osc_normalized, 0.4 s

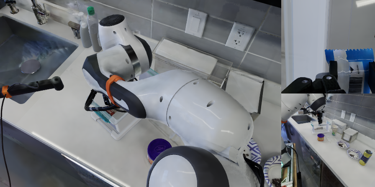R 458 403 113, 0 -11 -99, -5 99 -11, 36. Camera 156 31 851, 40 40 -83, 71 -71 0

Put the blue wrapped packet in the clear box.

[-0.003, -0.001, -0.195, 0.000, 0.000, 0.000, 0.99]
